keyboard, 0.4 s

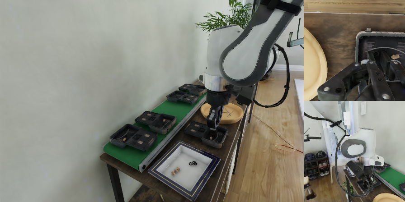R 202 366 502, 0 100 0, -57 -1 -82, 18. Camera 390, -3 42 91, 100 7 0

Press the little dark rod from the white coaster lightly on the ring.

> d4 r58 w11 e3 z2
